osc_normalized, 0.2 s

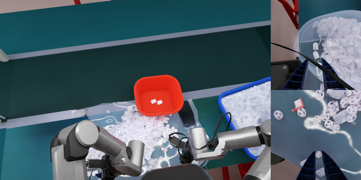R 207 -230 12, 0 0 -100, 71 -71 0, 16. L 205 212 94, 1 64 -77, 99 -9 -7, 30. Camera 120 49 1102, 42 -7 -91, -17 -99 0

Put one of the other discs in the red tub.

[-0.010, 0.009, 0.071, 0.000, 0.000, 0.000, 0.82, 0.000, 0.000, 0.000, 0.000, 0.000, 0.000, 0.41]
